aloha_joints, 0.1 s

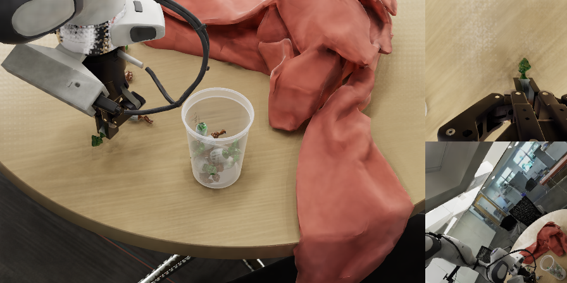R joints 29 57 -4 -114 19 172 -21, 491 203 30, 0 0 -100, -46 89 0, 11. Camera 295 -461 768, 32 58 -75, 88 -47 1
[0.509, 1.000, -0.069, -1.993, 0.333, 2.997, -0.363, 0.13]

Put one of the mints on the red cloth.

[0.489, 1.027, -0.060, -1.977, 0.320, 3.010, -0.389, 0.00]
